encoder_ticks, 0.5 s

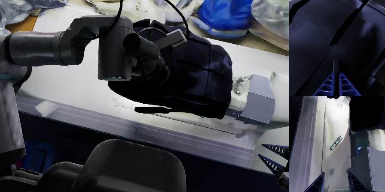R joints 66 -89 -39 -98 17 -63 -63, 255 -385 250, 35 74 -57, 85 1 53, 35. L joints -101 52 -60 -105 90 75 59, 409 -28 360, 32 -39 -86, -77 -64 1, 9. Camera 121 -33 1070, 26 6 -96, 23 -97 1
2795,1030,1601,934,2243,1336,1329,35,899,2645,1365,856,3067,2905,2720,9

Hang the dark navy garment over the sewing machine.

2795,1030,1601,934,2243,1336,1329,35,901,2647,1360,854,3062,2906,2718,42
